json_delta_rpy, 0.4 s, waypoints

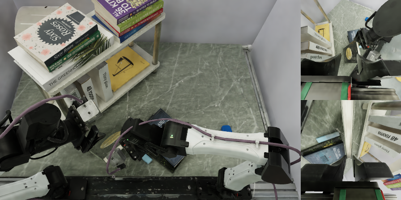R 153 19 185, 37 46 -81, 57 57 59, 18. L 119 133 304, 53 -72 -45, -82 -57 -7, 52. Camera -180 6 957, 52 -4 -86, -1 -100 4

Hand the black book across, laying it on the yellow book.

{"right": {"position": {"x": 3.8, "y": 2.5, "z": 1.3}, "rotation": {"roll": -1.8, "pitch": 2.9, "yaw": 0.4}, "grip": 0.04}, "left": {"position": {"x": 2.8, "y": 6.7, "z": 4.9}, "rotation": {"roll": 1.3, "pitch": -3.6, "yaw": 0.2}}}
